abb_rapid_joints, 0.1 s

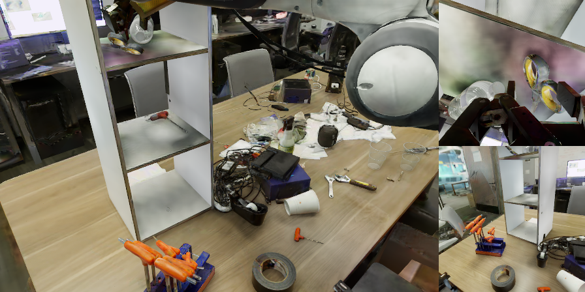R joints 2 23 17 -59 -27 112 7, 777 108 683, 56 -18 -81, -10 95 -29, 47. Camera 61 432 836, 65 -54 -53, -63 -77 0
MoveAbsJ [1.6,23.4,17.2,-58.5,-27.0,112.1,6.8], vmax, fine, tool0;
g_MoveTo 47.4;

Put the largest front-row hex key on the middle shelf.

MoveAbsJ [0.5,18.4,17.8,-64.2,-25.0,112.0,6.8], vmax, fine, tool0;
